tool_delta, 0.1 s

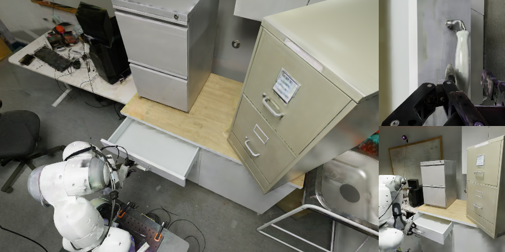R -329 1199 517, 54 71 45, -34 67 -66, 32. Camera 1117, 0 82 57, 100 0 0

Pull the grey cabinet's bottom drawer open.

R511474440504500498541
